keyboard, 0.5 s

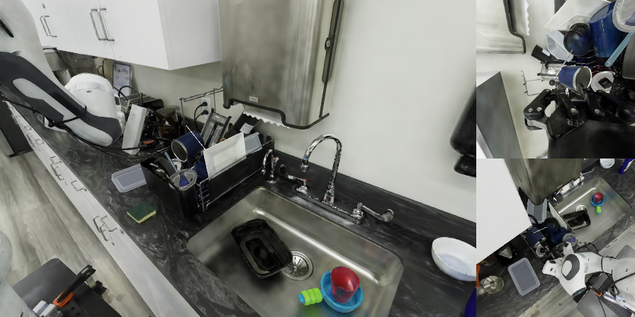R -253 339 750, 62 47 63, -33 88 -33, 46. Camera 742, -1 51 86, 100 3 0

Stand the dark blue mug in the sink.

> d1 x1
